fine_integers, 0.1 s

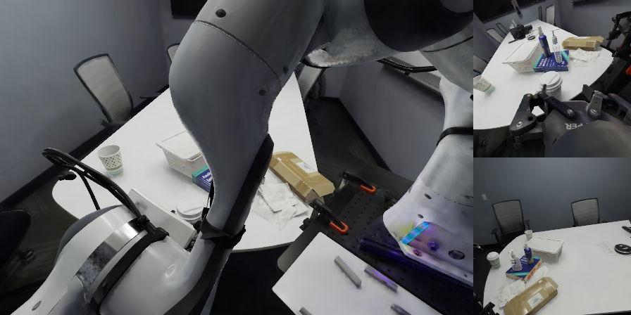R 404 378 164, 40 -78 -48, -91 -31 -26, 88. Camera 90 546 607, 56 -59 -57, -71 -71 4
40438,37799,16387,18422,-15474,13162,8760

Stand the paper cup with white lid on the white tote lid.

39988,40904,12003,19044,-12590,13836,8760
